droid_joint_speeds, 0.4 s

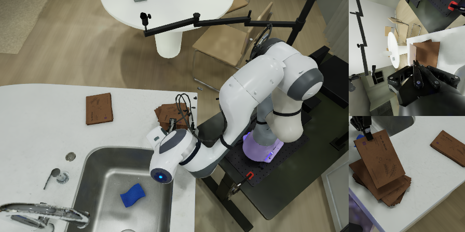R joints -20 3 12 -124 -45 84 52, 357 -242 141, -60 -62 -50, 36 35 -87, 2. Camera 681 196 1039, -33 -44 -84, -81 59 1

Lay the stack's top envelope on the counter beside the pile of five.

[0.00, 0.01, 0.00, 0.00, 0.00, 0.00, 0.01, 1.00]
